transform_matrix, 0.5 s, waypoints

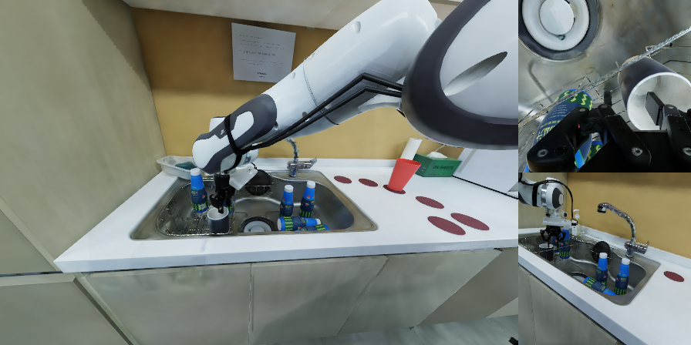R 606 449 -11, 0 4 -100, -86 51 2, 45. Camera 122 382 379, 89 -13 -43, -12 -99 5
matrix: -0.512 -0.859 0.004 0.606 -0.858 0.512 0.039 0.449 -0.035 0.016 -0.999 -0.011; gripper: 0.045

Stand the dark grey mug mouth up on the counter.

matrix: -0.513 -0.858 0.022 0.608 -0.857 0.513 0.049 0.448 -0.053 0.006 -0.999 -0.034
